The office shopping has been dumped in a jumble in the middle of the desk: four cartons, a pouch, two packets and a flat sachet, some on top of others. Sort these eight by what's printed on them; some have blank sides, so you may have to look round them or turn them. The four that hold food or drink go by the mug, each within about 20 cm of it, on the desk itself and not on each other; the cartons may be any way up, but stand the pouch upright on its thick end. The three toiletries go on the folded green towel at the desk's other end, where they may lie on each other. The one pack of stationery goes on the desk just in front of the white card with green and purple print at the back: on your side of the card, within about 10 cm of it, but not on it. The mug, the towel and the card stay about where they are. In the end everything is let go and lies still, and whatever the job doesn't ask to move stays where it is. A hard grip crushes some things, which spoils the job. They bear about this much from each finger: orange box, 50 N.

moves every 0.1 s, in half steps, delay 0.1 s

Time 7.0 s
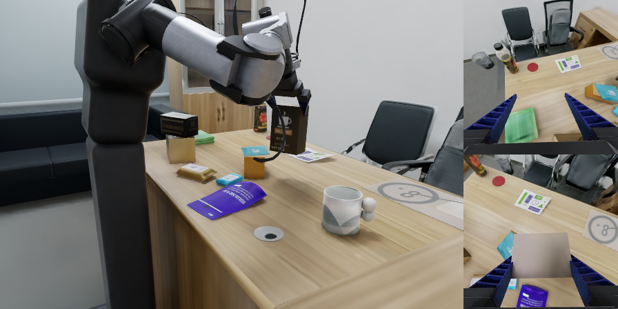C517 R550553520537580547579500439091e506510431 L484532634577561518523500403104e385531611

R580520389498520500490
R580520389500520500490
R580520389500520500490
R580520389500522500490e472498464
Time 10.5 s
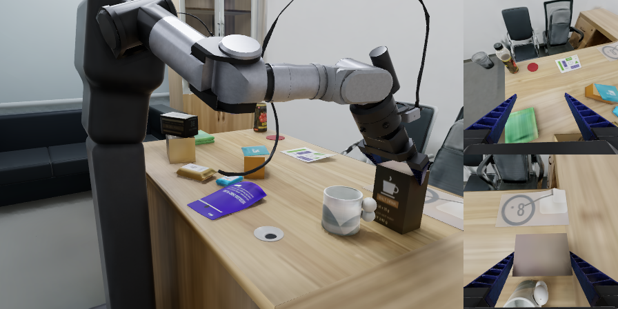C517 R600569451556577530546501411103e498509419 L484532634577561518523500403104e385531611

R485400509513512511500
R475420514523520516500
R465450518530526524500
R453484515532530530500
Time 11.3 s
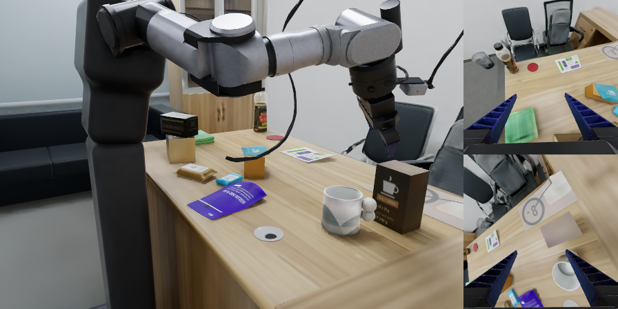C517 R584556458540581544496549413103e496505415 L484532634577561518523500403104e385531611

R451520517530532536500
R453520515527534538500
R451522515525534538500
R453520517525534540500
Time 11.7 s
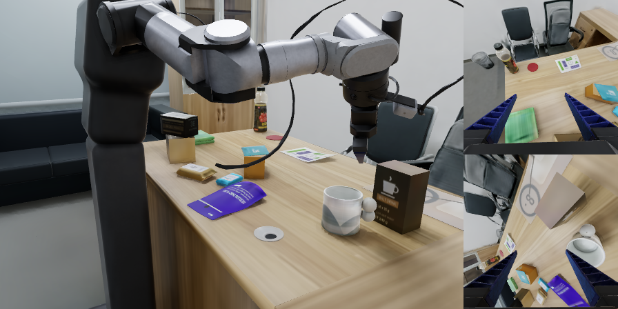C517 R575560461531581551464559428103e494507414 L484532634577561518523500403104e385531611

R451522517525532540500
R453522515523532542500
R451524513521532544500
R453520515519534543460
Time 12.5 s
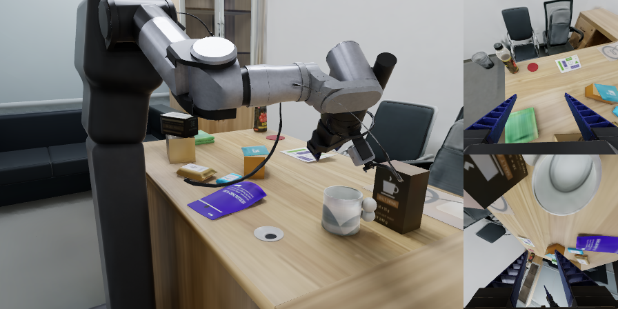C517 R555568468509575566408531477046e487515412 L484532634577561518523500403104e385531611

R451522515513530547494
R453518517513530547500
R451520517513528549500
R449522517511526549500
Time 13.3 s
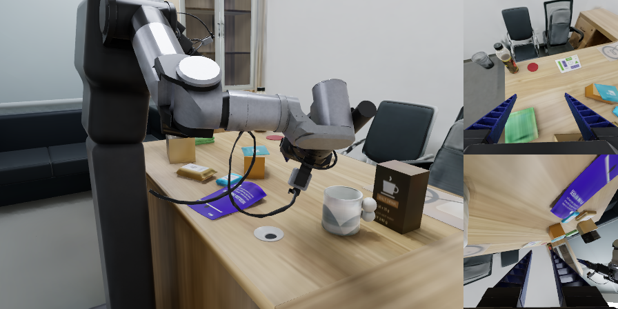C517 R536576475488562577410460519040e479522411 L484532634577561518523500403104e385531611

R449524517504524552500
R451528517504522554500
R451528517502522554500
R451534515500520554500
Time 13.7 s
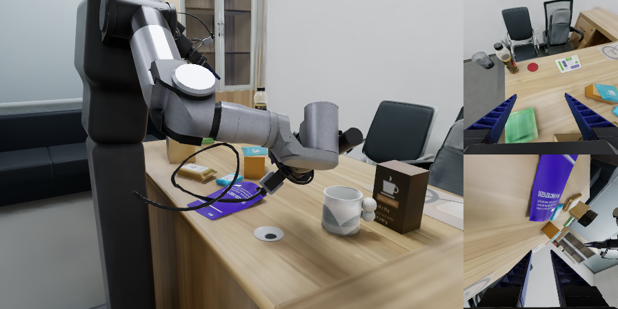C517 R524582479478552582442425532040e476526412 L484532634577561518523500403104e385531611

R451538515500518552500
R463546514501514542500
R475546510500510528500
R488526505499506514500
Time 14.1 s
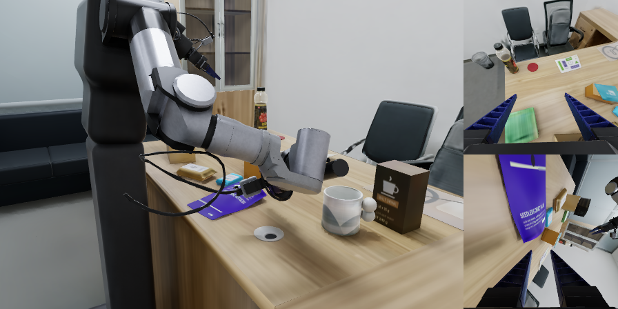C517 R518589481473546585466413536040e475529414 L484532634577561518523500403104e385531611

R496508502
hold
hold
R500526502
R498550504
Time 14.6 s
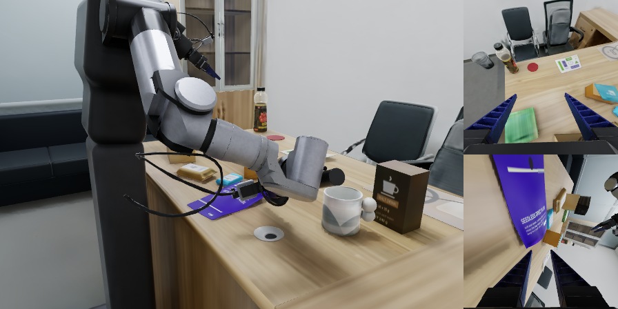C517 R517592481473546585467413537040e475531416 L484532634577561518523500403104e385531611

R493550510
R493538512
R489520513
R487508515
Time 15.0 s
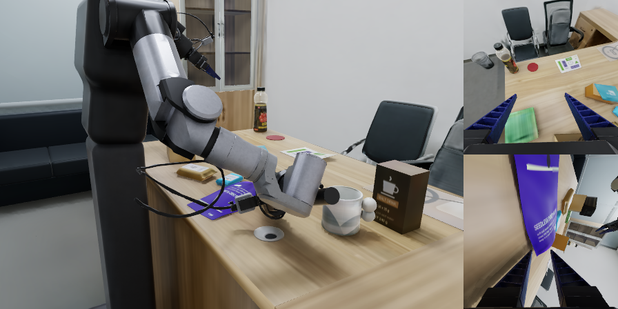C517 R516600483473546585468413537040e476534420 L484532634577561518523500403104e385531611

R485502517
R483500517
R483500517
R483500517
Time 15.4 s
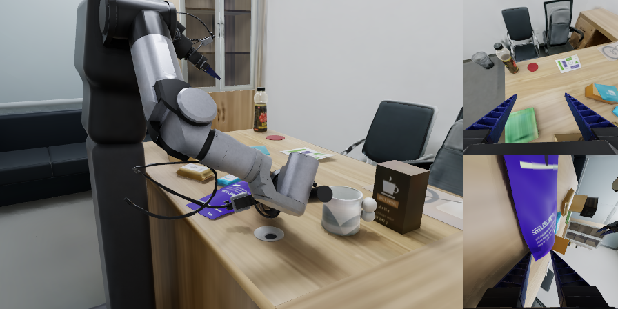C517 R513600486473546585468413537040e474535419 L484532634577561518523500403104e385531611

R487498513502498500460
R491496509502498500460
R493494508500500502475
R491492509500500502489
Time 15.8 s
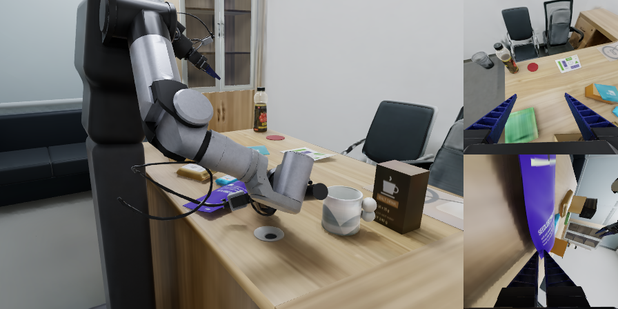C517 R511600488472545585468412536008e472535418 L484532634577561518523500403104e385531611

R491486507500500500493
R494482506
R496476506
R496474506
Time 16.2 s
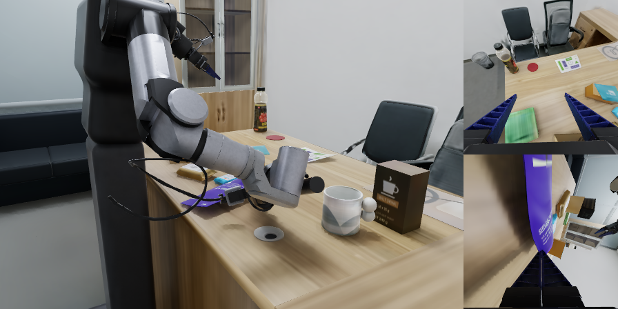C517 R509597490472546585469412537004e470534416 L484532634577561518523500403104e385531611

R498472504
R498474504
R498466504
R498456502
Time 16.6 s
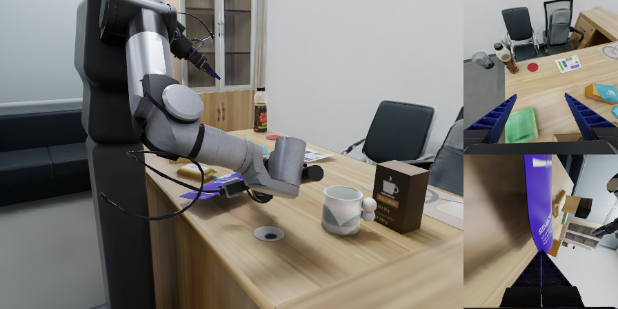C517 R508591491472545585469412537004e468532413 L484532634577561518523500403104e385531611

R500450500
R502450500
R500470502
R500490502
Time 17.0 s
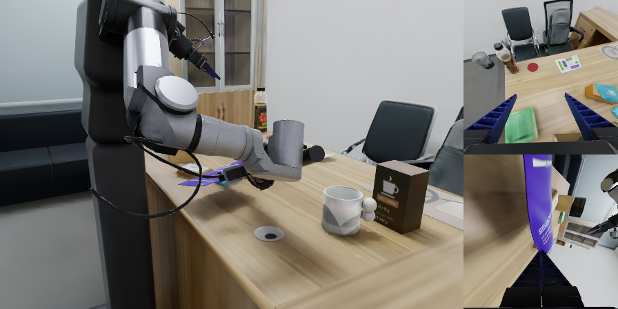C517 R509583491472545585468413537004e467529410 L484532634577561518523500403104e385531611

hold
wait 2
R502466500500500498498
R502434502498498494498
R509408509496494476498
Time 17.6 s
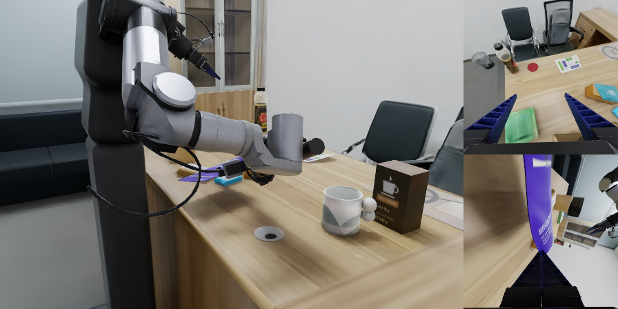C517 R509576491473546584467413537004e466525407 L484532634577561518523500403104e385531611

R513398515495492462498
R515416519491488451498
R517442521490484445498
R517460521488482445498
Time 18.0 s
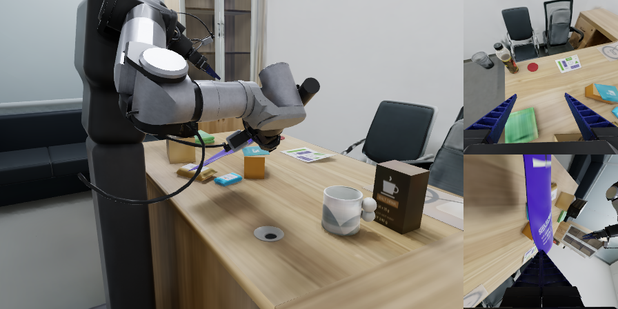C517 R513559495486561578434435538004e466516401 L484532634577561518523500403104e385531611

R519470521486482447498
R518480523485482449498
R518486523486480447498
R518490523483478449498
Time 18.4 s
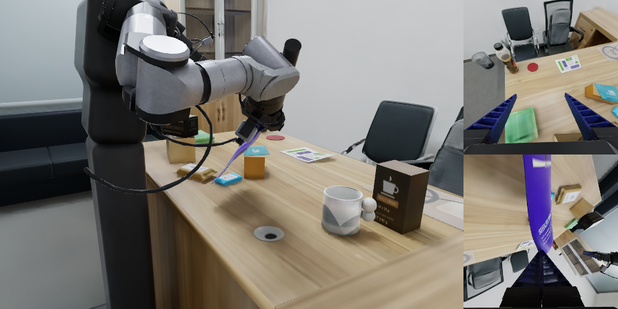C517 R517557498500571570413465535003e468512400 L484532634577561518523500403104e385531611

R518492525481478451498
R518498525479478450498
R516500525477476452498
R516502525475476454498
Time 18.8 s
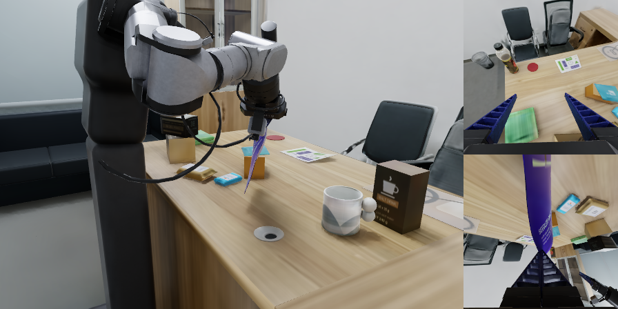C517 R521557502516579559403504522003e474509401 L484532634577561518523500403104e385531611

R518504525475476454498
R516508525473474456498
R514508525471474458498
R516508525469474460498
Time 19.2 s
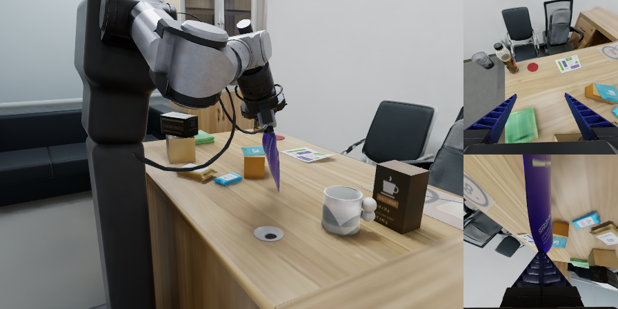C517 R527560507536582545409541498003e485508408 L484532634577561518523500403104e385531611

R516510525469474460498
R518510523469474460498
R516510523466474464498
R521510521462476465498
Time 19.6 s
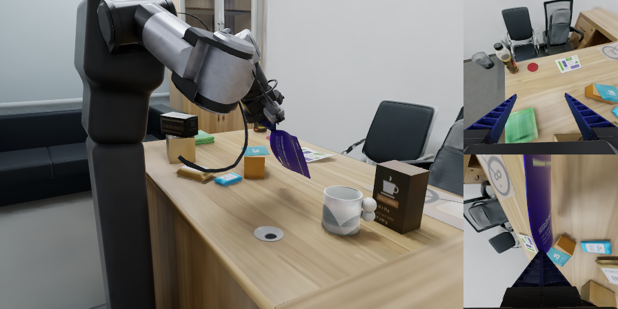C517 R530562510550580534424559473003e494512417 L484532634577561518523500403104e385531611

R525512520462476463498
R527514516460478465499
R525516512458480467499
R529514512458480469499
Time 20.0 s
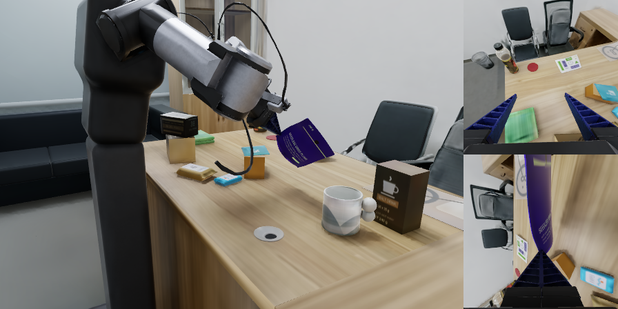C517 R536565512566573520447563444002e501518431 L484532634577561518523500403104e385531611

R530518508456480471499
R534518502456482471499
R536520496454482471499
R543522489452484471499
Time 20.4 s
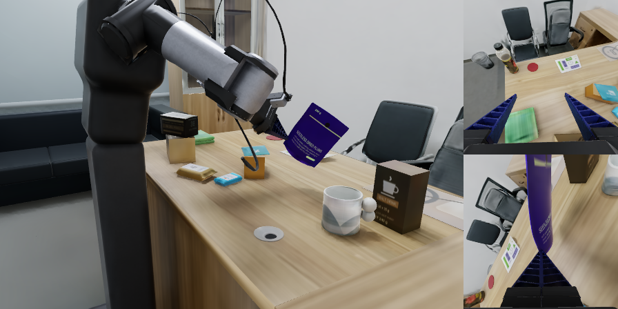C517 R543569513578562508469549418002e505520442 L484532634577561518523500403104e385531611

R545524483452486473499
R554530466453490477499
R561534452455492477499
R564536440463494481499
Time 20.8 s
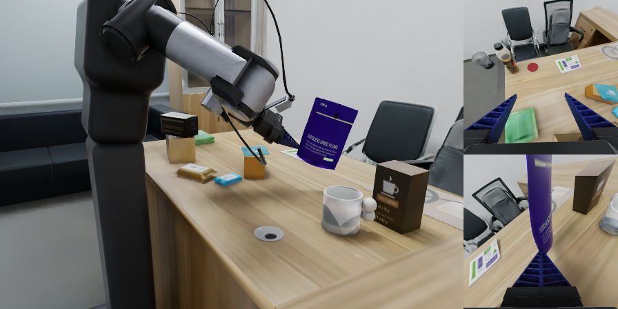C517 R553575506588548497484523404002e506521446 L484532634577561518523500403104e385531611

R562538436469494486499
R567550424469496486499
R568568420467496486499
R548570439477498488499e476534496
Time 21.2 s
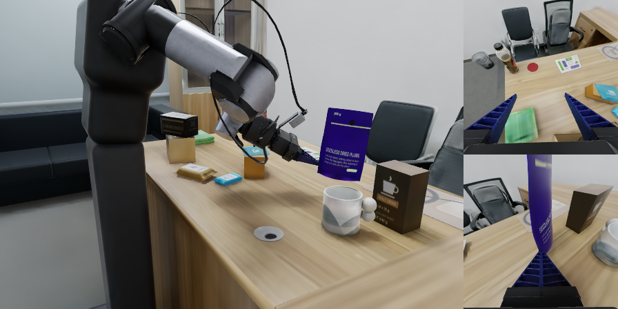C517 R566586492592538491490502401002e505522444 L484532634577561518523500403104e385531611

R526568466486500493499e473540508
R509550489494500500499
R507528492
R504514498
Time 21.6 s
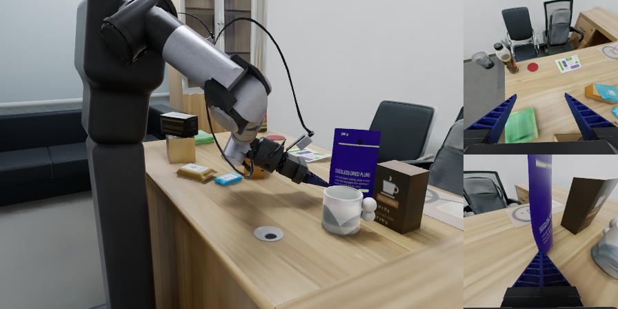C517 R570597488593535489490496401002e501527445 L484532634577561518523500403104e385531611

R500512500
R502504500
hold
R502498502
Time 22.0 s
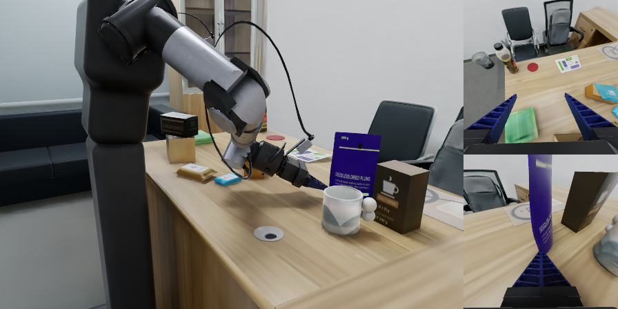C517 R569599488593536489490496401002e501528446 L484532634577561518523500403104e385531611

R502498502
hold
hold
hold
R500498500500500498540
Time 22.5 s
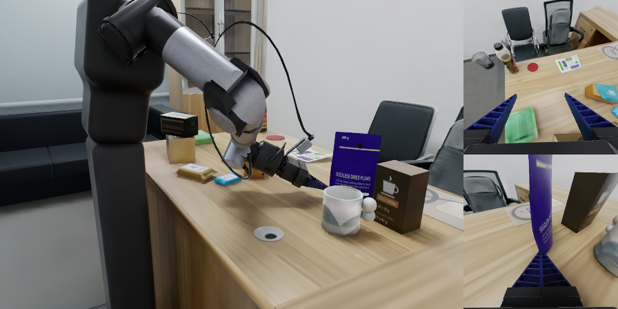C517 R570599488593535489490496401002e501529446 L484532634577561518523500403104e385531611

R500498500500500498540
R500502498500502500537
R498502500500502502518
R500500500500500500506
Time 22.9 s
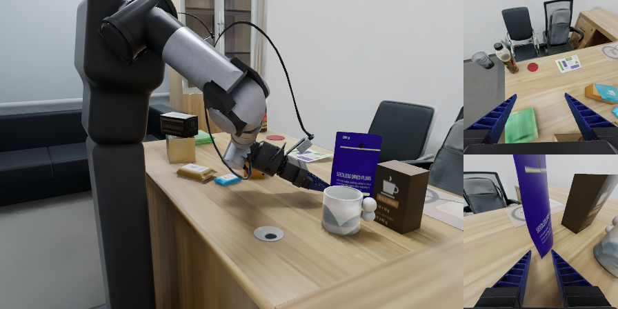C517 R570599488593535489489496401050e501529446 L484532634577561518523500403104e385531611

hold
hold
hold
R476486502
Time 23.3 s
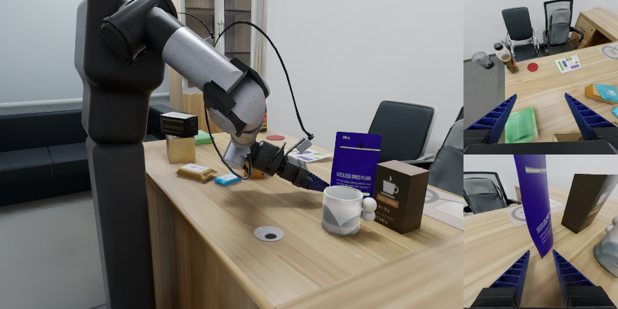C517 R570598488593534489490496401050e501528445 L484532634577561518523500403104e385531611

R454470505
R434456502495492514500
R426446493492486526500
R439442486491478538500
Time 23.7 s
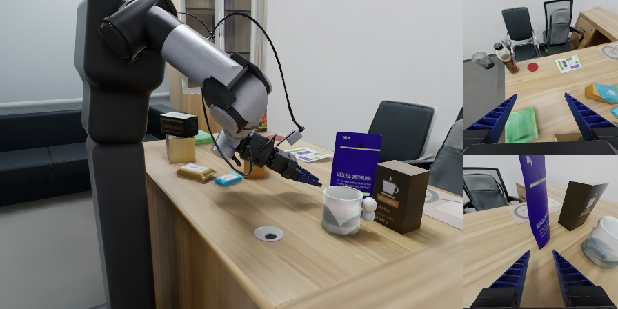C517 R557590487590542491494491401050e502521438 L484532634577561518523500403104e385531611

R451444487489472545500e514400417
R463442481489466543500e504384414
R463448483493464544500
R468446476495462542500
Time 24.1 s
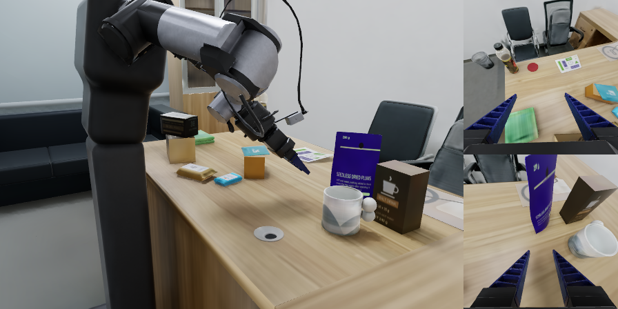C517 R547582482570571504522485404050e502499422 L484532634577561518523500403104e385531611

R471444480499460538500
R474448476500460534500
R476450476502460532500
R487460481504470522500
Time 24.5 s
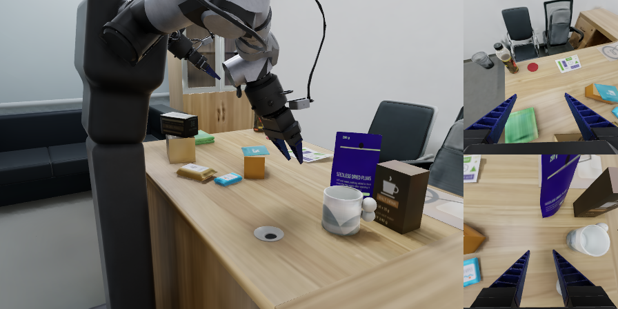C517 R538572477541589522554495416050e495475412 L484532634577561518523500403104e385531611

R499468486505480514500
R501484492502490506500
R508492497
hold
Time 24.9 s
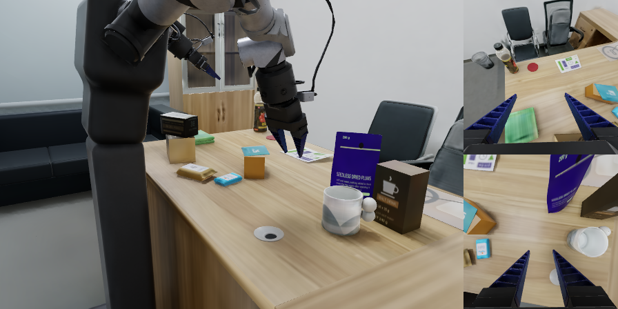C517 R538569475534590527562500421050e490468409 L484532634577561518523500403104e385531611

hold
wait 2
L491506489484492501500
L481512481470482500500
L476512472460476501500
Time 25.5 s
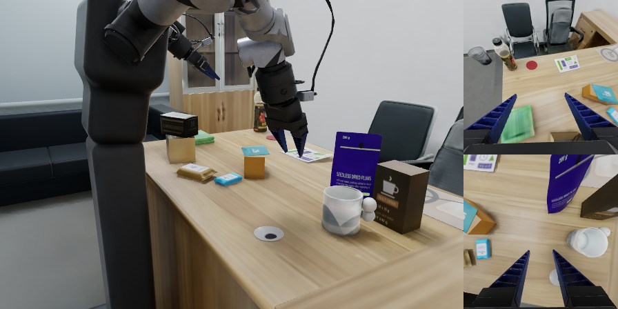C517 R538568475534590527562500421050e490468409 L482534632576563517530489405104e385531611

L470516468456474503500e480494501
L472514470456474503500e470486504
L468518472456472505500
L468518470456470505500
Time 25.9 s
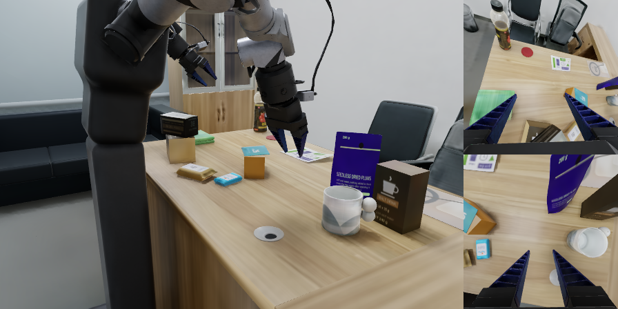C517 R538568475534590527562500421050e490468409 L475537625572569509549460422104e381531610

L470518468458470505500e468490498
L470518468457470507500e458480503
L466520472459470509500
L468518470459470509500
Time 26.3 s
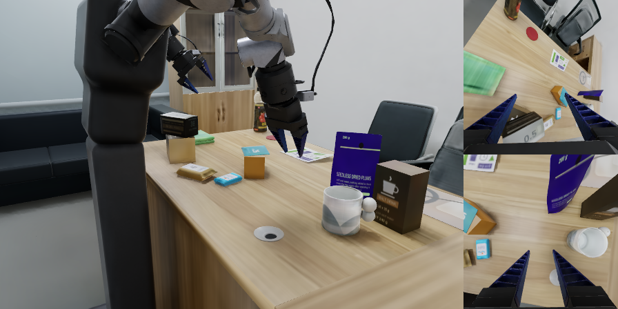C517 R538568475534590527562500421050e490468409 L469541618567574502566442452104e376529609

L470516468459468509500e466486496
L470516468459468511500e456476499
L466520472461468513500
L468518470461466513500
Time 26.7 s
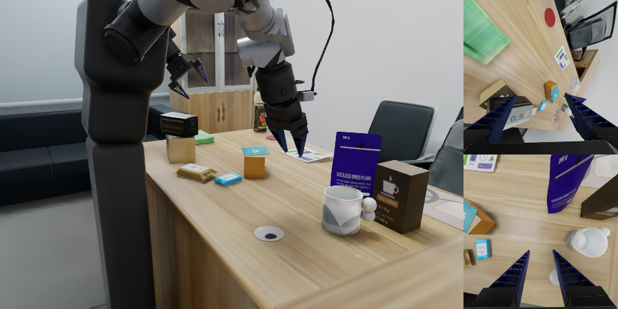C517 R538568475534590527562500421050e490468409 L463545611561579493578438490104e370527608

L470518468461466513500e462482491
L470518468463466514495e454472495
L466522470463466518500
L468518468463466518500
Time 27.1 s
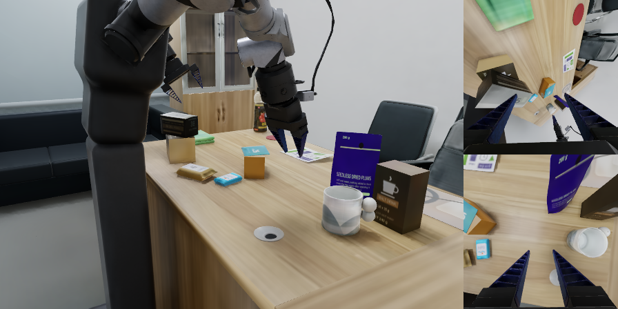C517 R538568475534590527562500421050e490468409 L456549604554582484582452533099e363525606

L468518470465464518500
L468518468467464518500e463478489
L468518468465464518500e459470491
L466520470466464522500
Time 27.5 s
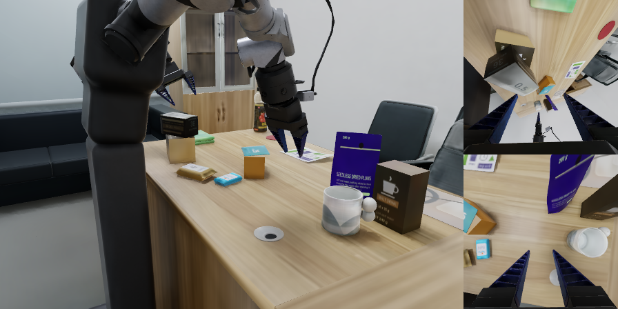C517 R538568475534590527562500421050e490468409 L450552597549584476573476564099e358523603

L468518468466464522500
L472514470473470520500
L476514474475474518500e478484493
L487508485487486509500e484484497
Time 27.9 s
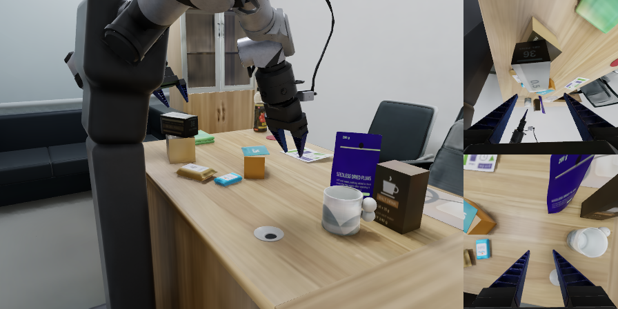C517 R538568475534590527562500421050e490468409 L445555592544585470559498580099e354521601

L494504496
hold
hold
hold
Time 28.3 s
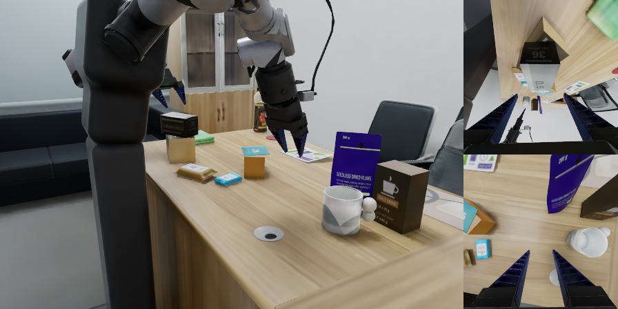C517 R538568475534590527562500421050e490468409 L444555591543585469558500581099e353521601

L502526498
L506552494500502504500
L509564487
L515564487
L511548489
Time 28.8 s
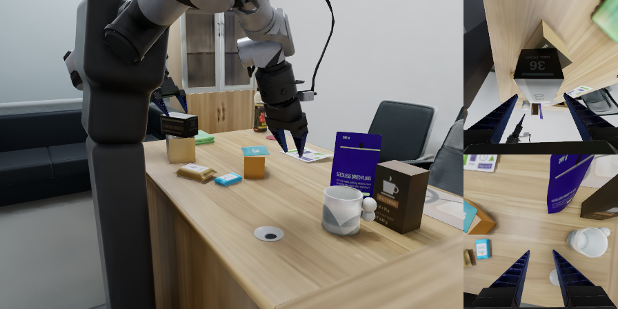C517 R538568475534590527562500421050e490468409 L446567590541586470559500581099e354523599

L507530490
L504514496500500498460
L502504498498500500460
L500500500498500500462
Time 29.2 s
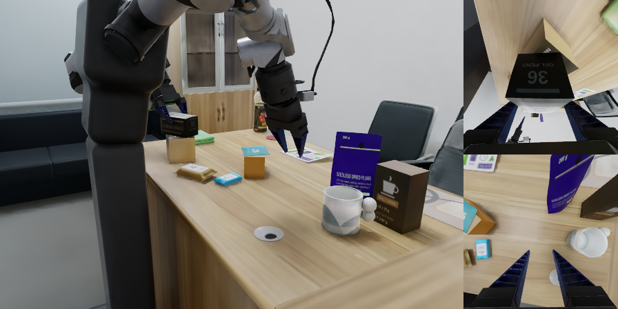C517 R538568475534590527562500421050e490468409 L447571589541586469559501581070e354525597

L500500500500500500477
L500500500500500500480
L500500500500500500480
L500500500500500500481
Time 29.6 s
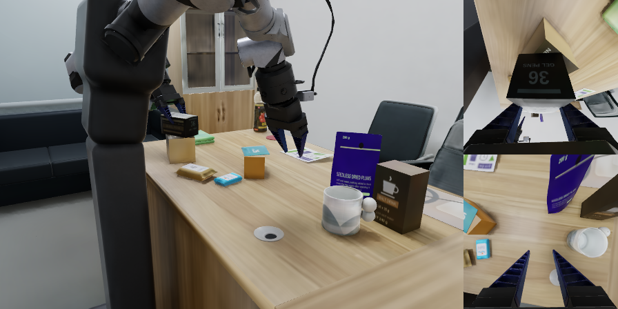C517 R538568475534590527562500421050e490468409 L447570589541586469559501581067e354524598

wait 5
L500476500
L500454500
L502444502
L502446500
L502468500
